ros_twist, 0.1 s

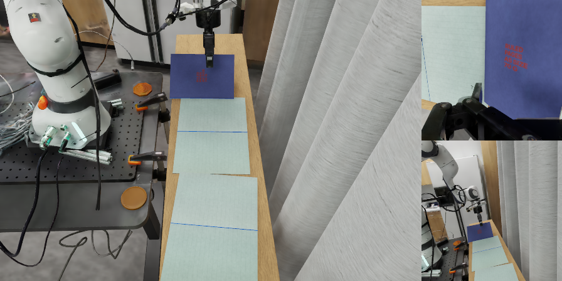R 361 203 107, 1 -35 -93, 1 94 -35, 87. Camera 340 -615 748, 2 62 -79, 100 -3 0

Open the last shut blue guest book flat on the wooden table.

twist: {linear: {x: 0.000, y: -0.047, z: 0.022}, angular: {x: 0.00, y: 0.00, z: 0.00}}
gripper: {position: 0.087}
